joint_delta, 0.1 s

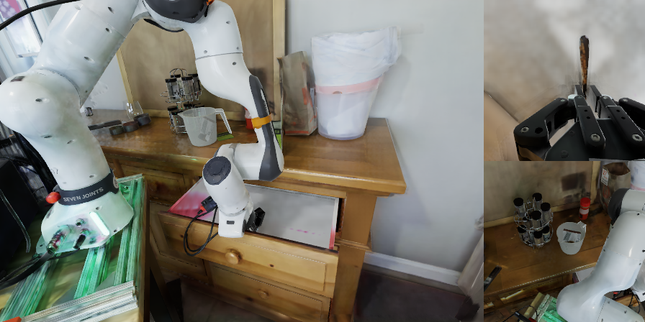R joints 4 46 -11 -134 123 153 -48, 394 -52 -227, 28 27 -92, 93 17 34, 16. Camera 220 -598 344, 26 85 -46, 94 -33 -9

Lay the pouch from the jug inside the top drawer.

R499472501482482509519499
